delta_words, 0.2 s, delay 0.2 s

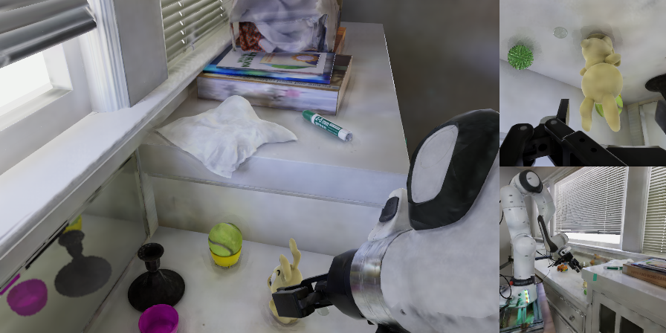R 81 418 380, -31 71 64, -90 0 -44, 84. Camera 546, 0 52 85, 100 0 0

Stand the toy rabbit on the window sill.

R left 13 down 33 away 29 tipaway 0 open 1
